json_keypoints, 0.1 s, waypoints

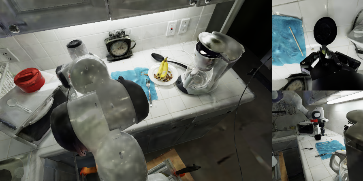R 648 -32 62, 8 -4 -100, 35 94 -1, 20. Camera 20 -25 817, 51 -24 -83, -46 -89 -2
{"arm": {"points": [638.9, -27.4, 182.1, 641.1, -50.4, 62.7, 655.0, -13.3, 62.3]}}

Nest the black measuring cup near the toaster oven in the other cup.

{"arm": {"points": [639.7, -26.2, 181.5, 646.2, -39.0, 61.9, 653.1, -20.2, 62.0]}}
